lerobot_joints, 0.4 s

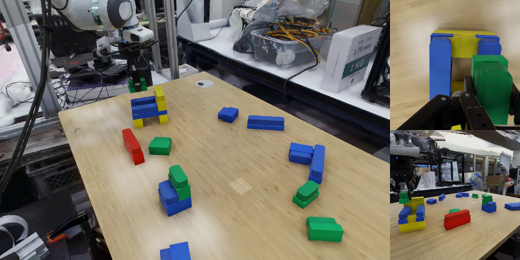R joints 41 32 1 -95 -2 130 59, 508 462 138, 2 1 -100, 29 96 2, 31. Camera 222 -383 512, 44 71 -56, 83 -55 -5
{"j1.pos": 41.1, "j2.pos": 31.8, "j3.pos": 1.5, "j4.pos": -95.4, "j5.pos": -1.9, "j6.pos": 129.6, "j7.pos": 59.4, "grip.pos": 36}

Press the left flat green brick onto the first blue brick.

{"j1.pos": 41.8, "j2.pos": 34.6, "j3.pos": 1.5, "j4.pos": -92.9, "j5.pos": -1.6, "j6.pos": 128.4, "j7.pos": 61.7, "grip.pos": 0}
